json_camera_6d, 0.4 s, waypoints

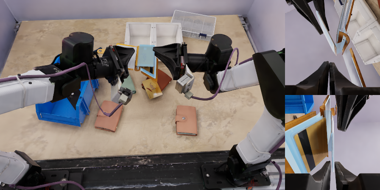R 45 -135 673, -100 -5 4, 0 -54 -84, 6. L -36 -128 645, 81 -20 55, -43 43 79, 0. Camera 702, 0 -53 -85
{"right": {"position": [0.045, -0.135, 0.673], "rotation": [-0.068, 0.841, -0.537, -0.005, -0.539, -0.842], "gripper": 0.006}, "left": {"position": [-0.036, -0.128, 0.645], "rotation": [0.396, 0.879, -0.267, -0.428, 0.434, 0.793], "gripper": 0.000}}

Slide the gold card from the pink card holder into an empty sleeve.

{"right": {"position": [0.045, -0.136, 0.672], "rotation": [-0.071, 0.842, -0.535, -0.002, -0.536, -0.844], "gripper": 0.002}, "left": {"position": [-0.036, -0.129, 0.644], "rotation": [0.402, 0.874, -0.273, -0.413, 0.440, 0.797], "gripper": 0.000}}
